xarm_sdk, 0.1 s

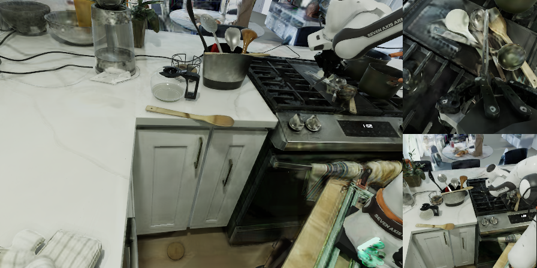R 374 -421 117, -9 -55 -83, -99 17 -1, 9. Camera 215 635 445, 44 -64 -63, -74 -66 15
arm.set_servo_cartesian([373.5, -421.1, 116.8, -179.3, -33.6, -100.2])
arm.set_gripper_position(87)

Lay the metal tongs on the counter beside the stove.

arm.set_servo_cartesian([374.4, -418.5, 125.4, -180.1, -32.1, -98.8])
arm.set_gripper_position(4)
